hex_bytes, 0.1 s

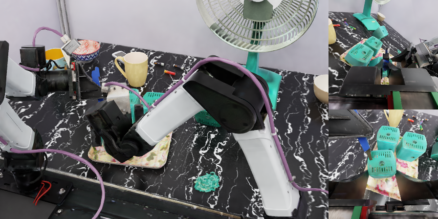R -122 643 743, -14 35 93, 99 0 14, 83. L -161 562 808, 97 8 21, 22 -43 -88, 11. Camera 714, 0 61 79, 100 0 0

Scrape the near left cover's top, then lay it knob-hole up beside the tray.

80080080080080080082682B80F8577CC7E780EFFF
